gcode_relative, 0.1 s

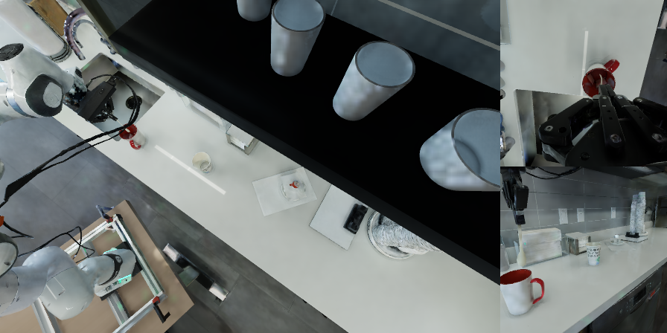R 428 430 269, 10 0 -99, -92 -37 -10, 3. Camera 593 -266 982, 19 23 -95, 78 -63 0

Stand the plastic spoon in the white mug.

G91 G1 X-1.3 Y2.4 Z-0.3 A0.0 B0.0 C0.0 S0.0
